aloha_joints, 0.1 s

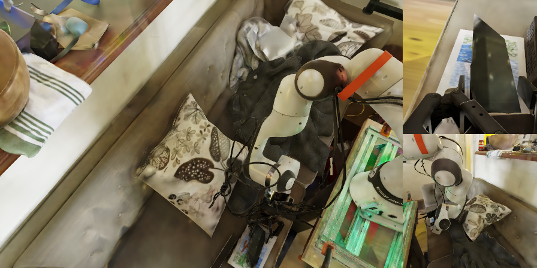R joints -22 85 26 -121 86 154 -29, 213 281 49, -15 84 -53, 98 21 6, 66. Camera 340 496 1188, 25 -37 -89, -83 -55 0
[-0.376, 1.481, 0.452, -2.110, 1.509, 2.695, -0.500, 0.76]

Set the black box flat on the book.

[-0.375, 1.481, 0.452, -2.110, 1.509, 2.695, -0.500, 0.86]
